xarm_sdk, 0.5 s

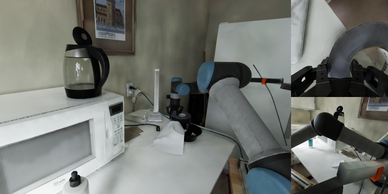R 692 -470 34, 0 0 -100, -67 -74 1, 39. Camera 191 550 503, 59 -76 -27, -79 -61 2
arm.set_servo_cartesian([692.4, -470.0, 34.4, 179.7, -0.1, -42.0])
arm.set_gripper_position(386)

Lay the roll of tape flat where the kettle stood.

arm.set_servo_cartesian([677.3, -437.9, 148.9, 179.7, 0.3, -40.2])
arm.set_gripper_position(0)
